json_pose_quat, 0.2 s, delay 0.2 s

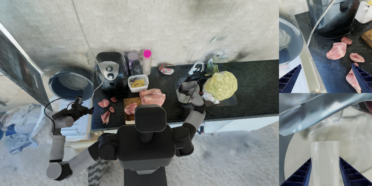R 534 -445 -75, 33 -14 -93, -48 -88 -4, 52. L 343 410 182, 75 -32 -58, -39 -92 0, 103. Camera -192 38 1222, 51 -3 -86, -6 -100 -1
{"right": {"position": [0.534, -0.445, -0.075], "rotation": [0.025, 0.952, -0.245, 0.180], "gripper": 0.052}, "left": {"position": [0.343, 0.410, 0.182], "rotation": [0.092, 0.872, -0.179, 0.446], "gripper": 0.103}}

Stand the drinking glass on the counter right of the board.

{"right": {"position": [0.528, -0.446, -0.038], "rotation": [0.036, 0.949, -0.242, 0.201], "gripper": 0.011}}
